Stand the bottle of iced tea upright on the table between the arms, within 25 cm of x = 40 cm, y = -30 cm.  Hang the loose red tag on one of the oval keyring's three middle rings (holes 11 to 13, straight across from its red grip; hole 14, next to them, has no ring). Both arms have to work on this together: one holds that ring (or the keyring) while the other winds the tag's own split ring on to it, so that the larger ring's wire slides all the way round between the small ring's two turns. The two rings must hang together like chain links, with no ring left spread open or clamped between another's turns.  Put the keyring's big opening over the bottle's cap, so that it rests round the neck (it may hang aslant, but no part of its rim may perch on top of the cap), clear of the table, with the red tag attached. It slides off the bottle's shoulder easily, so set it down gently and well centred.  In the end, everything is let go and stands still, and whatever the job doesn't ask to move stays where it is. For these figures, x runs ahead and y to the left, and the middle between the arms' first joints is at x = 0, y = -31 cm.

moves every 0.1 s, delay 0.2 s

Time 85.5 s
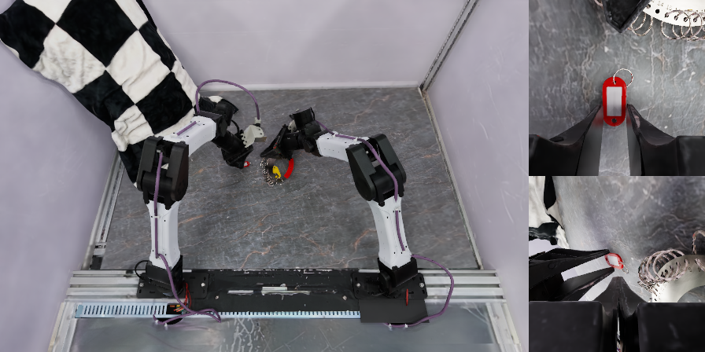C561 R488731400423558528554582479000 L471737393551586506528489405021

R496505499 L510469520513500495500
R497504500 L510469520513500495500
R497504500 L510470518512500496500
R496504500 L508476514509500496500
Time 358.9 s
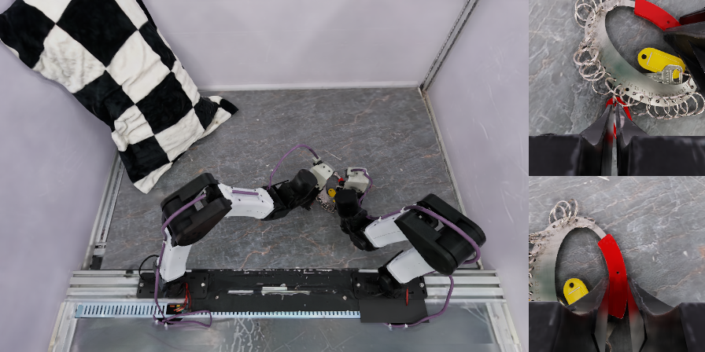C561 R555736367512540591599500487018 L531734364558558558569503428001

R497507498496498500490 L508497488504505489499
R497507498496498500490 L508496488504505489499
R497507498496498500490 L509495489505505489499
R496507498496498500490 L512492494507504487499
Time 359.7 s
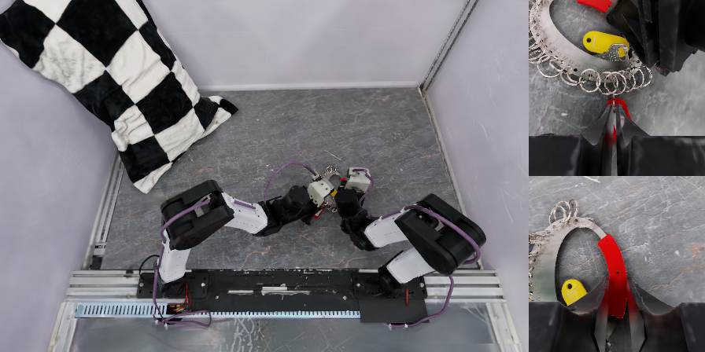C561 R557736367515539591599500483018 L536735351575546547555495417001

R492507499496495500490 L488490540510484494499
R493507498496495500490 L487490541510483495499
R492507498496495500490 L487490541510483496499
R492507498496495500490 L486490542510482496499
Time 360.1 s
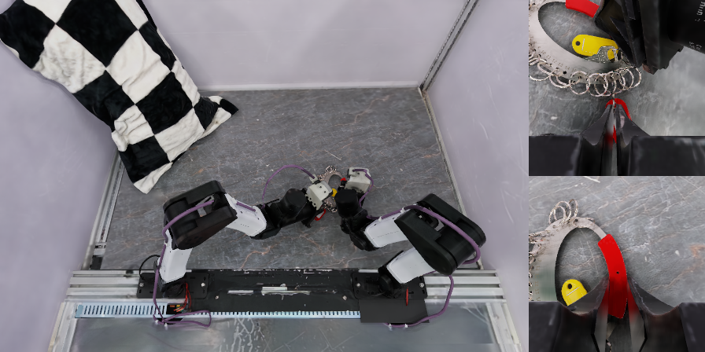C561 R557736367515539591599500483018 L537735350578542545553493415001

R492507499496495500490 L487490538509483497499
R492507498496495500490 L487490537508484497499
R492507498496495500490 L487490536508484498499
R491508498496494501490 L487490534507484498499
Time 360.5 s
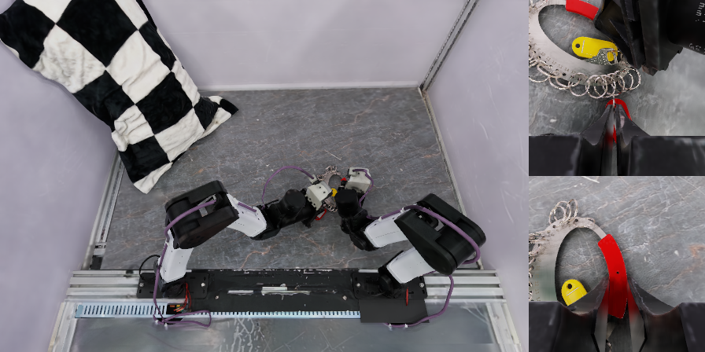C561 R557736367516539591599500483018 L537735351579540546553493415001

R490508498496494501490 L487490532507484499499
R489508498495493501490 L488490531507484499499
R489508498495493501490 L488490530507485499499
R487508498495492501490 L492491523506488499499
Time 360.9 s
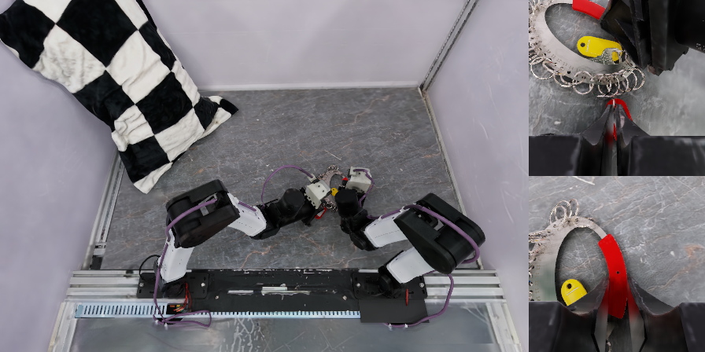C561 R558735367518538591598499481018 L536735353579539548554493416001

R487508497495492501490 L497491512505492499499
R487508498495492501490 L503491501503497499499
R487508498495492501490 L505491498
R487508497495492501490 L506491497
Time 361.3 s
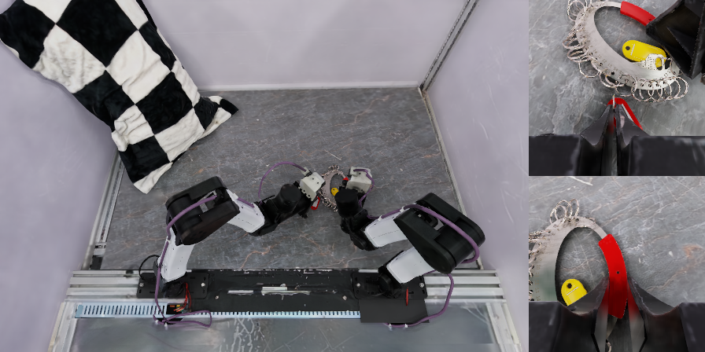C561 R559735367518538591598499481018 L532735361571538559564498424001

R487508498495492501490 L507491496501502498499
R487508498495492501490 L506492497501502498499
R487508498495492501490 L505492499
R487508498495492501490 L504492500
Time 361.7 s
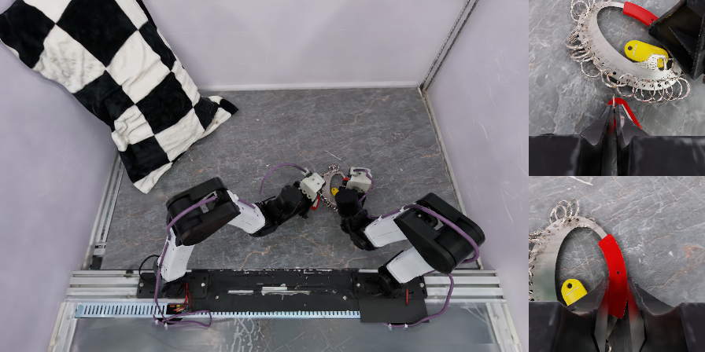C561 R559736367518538591598499481018 L532735360571537560565499424001

R487508498495492501490 L504492501
R487508498495492501490 L503493500
R487508498495492501490 L502494500
R487508498495492501490 L501495500
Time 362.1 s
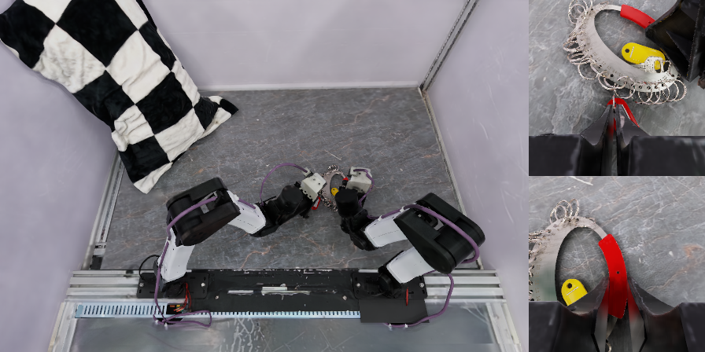C561 R559736367518538591598499481018 L533734360571537560565499424001

R487508498495492501490 L501496500
R487508498495492501490 L501496500
R487508498495492501490 L501496500
R487508498495492501490 L501496500
R487508498495492501490 L501498500
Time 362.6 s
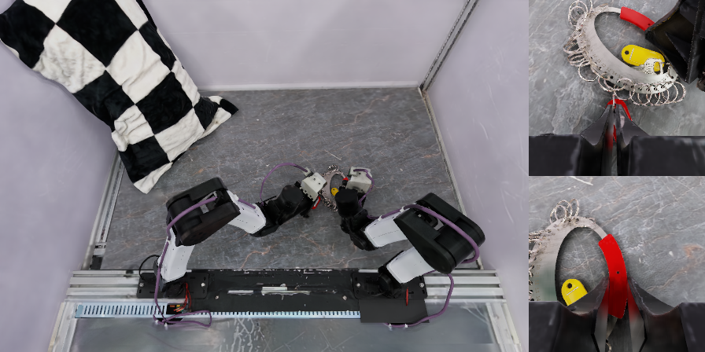C561 R559736367518538591598499481018 L533733360571536560565499424001

R487508498495492501490
R487508498495492501490
R487508498495492501490
R487508498495492501490
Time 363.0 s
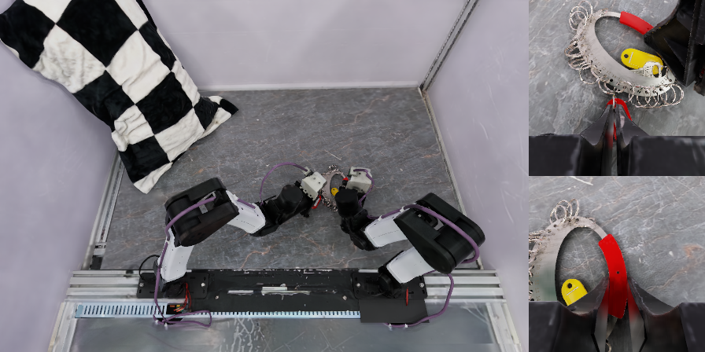C561 R559736367518538591598499481018 L533732360572535560565498424001

R488508497495492501490 L498501501
R489508497495492501490 L496501502
R491509497495492501490 L493501504499499501499
R492509496495492501490 L491502505498499503499
R494510495495492501490 L488502509494497508499
R494510495495492501490 L485505512490496513499
R494510495495492500490 L486507510490496513499
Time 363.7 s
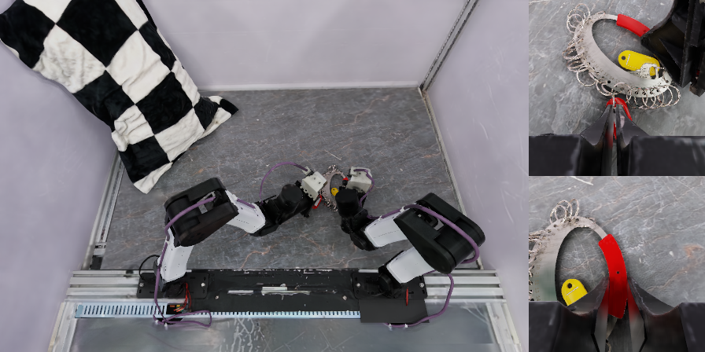C561 R559736367518539591598500481018 L533731360572535559564498423001

R496511494495492499490 L485512507487496517499
R497511494495493499490 L483520503484496521499
R497511494495493499490 L483523501485497520499
R498511493495494499490 L483523501482497521499
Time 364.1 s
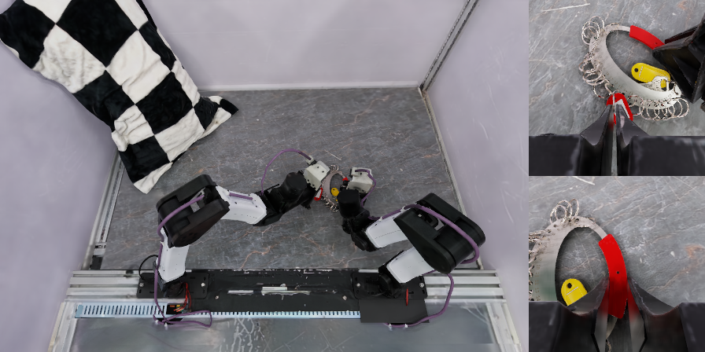C561 R558736367516538591598501482018 L533727365568543559566499425001

R499512493495494498490 L481528498480497524499
R499512493494495498490 L483528498477497526499
R499512494494495498490 L483532497475498528499
R499512494494495498490 L478544492475498528499
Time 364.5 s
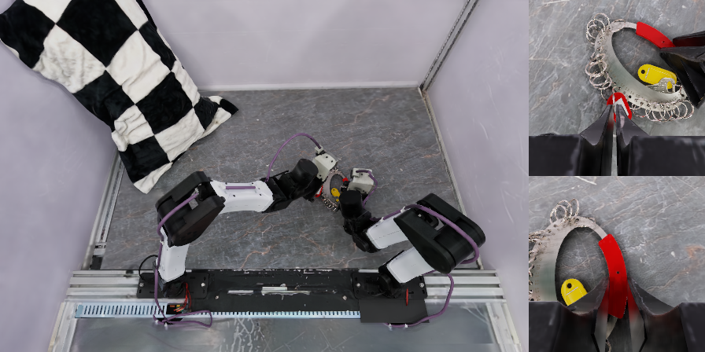C561 R559736367514538592599502484018 L535724368562556555567500425001

R499512494494495498490 L472551488476498528499
R499512494494495498490 L469550485480497523499
R499512494494496498490 L472542486485497518499
R499512494494496498490 L476535488488497513499
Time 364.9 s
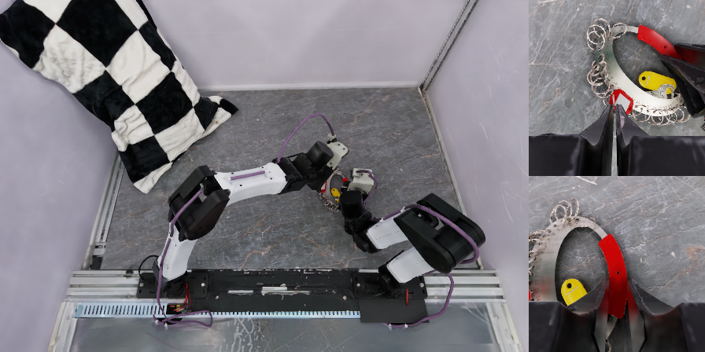C561 R559736367514538592599502484018 L536724370552571547566500425001

R499512494494496498490 L480530491491497511499
R499512494494496498490 L484527494492497509499
R499512494494496498490 L485526495493497508499
R499512494494496498490 L487523496494498507499
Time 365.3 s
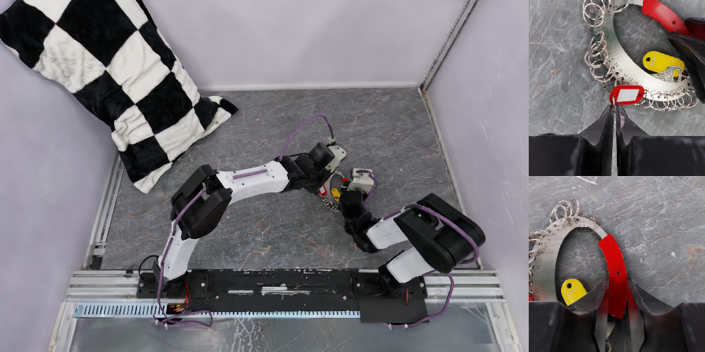C561 R559736367513538592599502485018 L533727368547577542567500425001

R499512494494496498490 L489517497496498505499
R499512494494496498490 L494509497498499503499
R499512494494496498490 L498503498
R499512494494496498490
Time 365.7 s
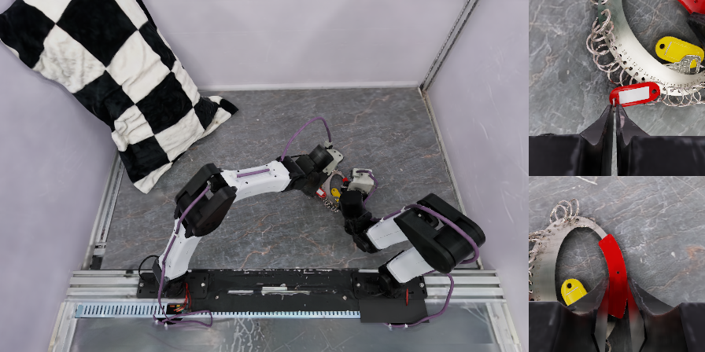C561 R559736367513538592599502485018 L530733367541582539568500427001

R499512494494496498490
R499512494494496498490
R499512494494496498490 L499498500
R499512494494496498490 L499494500
R499512494494496498490 L497489502
R499512494494496498490 L496484503
R499512494494496498490 L494479507
R499512494494496498490 L492473512
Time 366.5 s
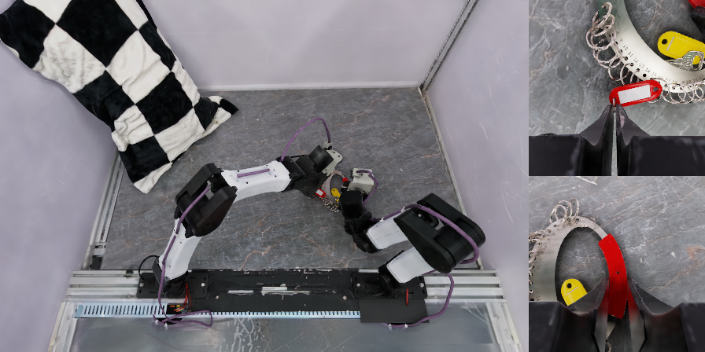C561 R559736367513538592599502485018 L529733366540583538569500427001

R499512494494496498490 L491467516502501497499
R499512494494496498490 L491463517503501496499
R499512494494496498490 L493460515503502496499
R499512494494496498490 L496459512504503495499
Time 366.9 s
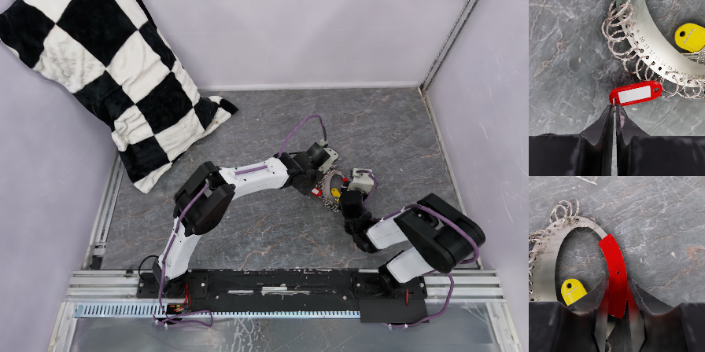C561 R559736367513538592599502485018 L525733368537585537570501429001

R499512494494496498490 L501462508504503495499
R499512494494496498490 L503468505504503495499
R499512494494496498490 L504472504504503496499
R499512494494496498490 L504473504504503496499
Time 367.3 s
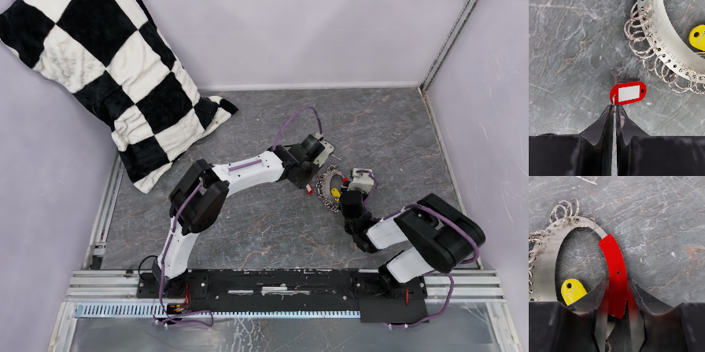C561 R559736367513538592599502485018 L523730371537585537570500429001

R499512494494496498490 L504473504504503496499
R499512494494496498490 L505473504504502495499
R499512494494496498490 L505474505504502495499
R499512494494496498490 L504481504503501496499
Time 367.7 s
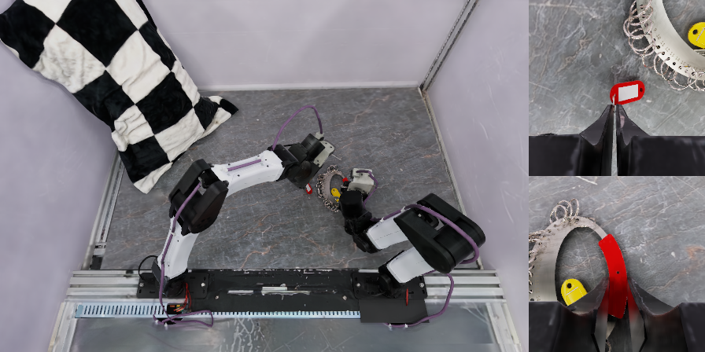C561 R559736367513538592599502485018 L523729371537585536569500428001

R499512494494496498490 L502491503
R499512494494496498490 L500502500
R499512494494496498490 L498508499
R499512494494496498490 L499508499
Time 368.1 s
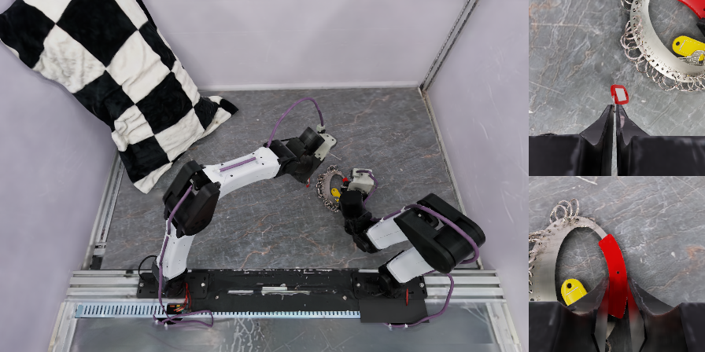C561 R559736367513538592599502485018 L524721372542582539568500427001

R499512494494496498490 L499507499
R499512494494496498490 L499507499
R499512494494496498490 L499507499
R499512494494496498490 L499507499
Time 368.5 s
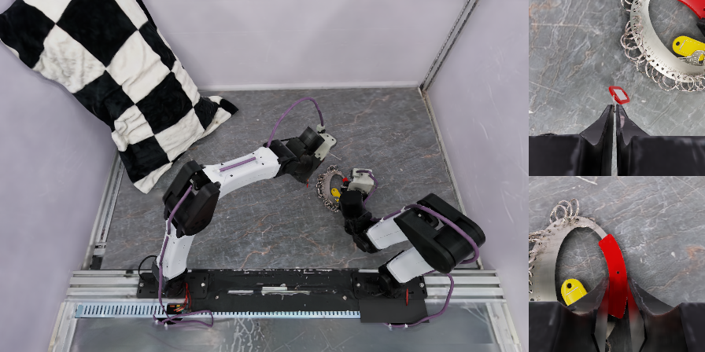C561 R559736367513538592599502485018 L524721372542582539568500427001

R499512494494496498490 L499507499
R499512494494496498490 L499507499
R499512494494496498490 L499507499
R499512494494496498490 L499507499
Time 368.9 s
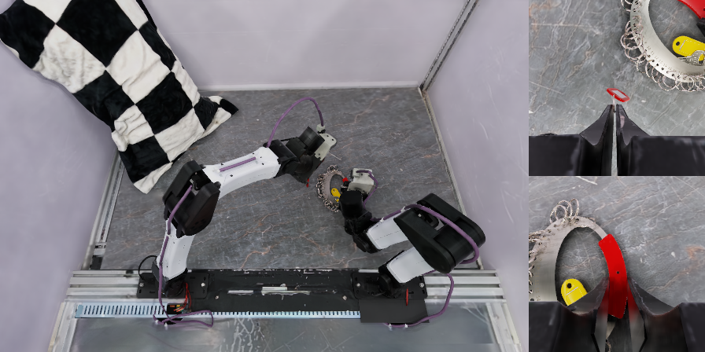C561 R559736367513538592599502485018 L524721372542582539568500427001

R499512494494496498490 L499506499
R499512494494496498490 L499506499
R499512494494496498490 L499504499
R499512494494496498490 L499502499
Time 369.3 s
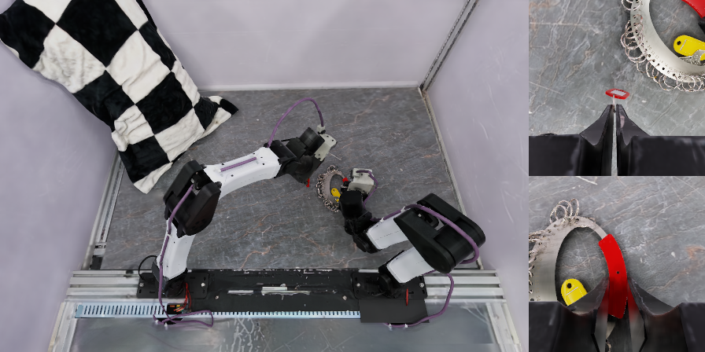C561 R559736367513538592599502485018 L524722372542582539568500427001

R499512494494496498490
R499512494494496498490
R499512494494496498490
R499512494494496498490
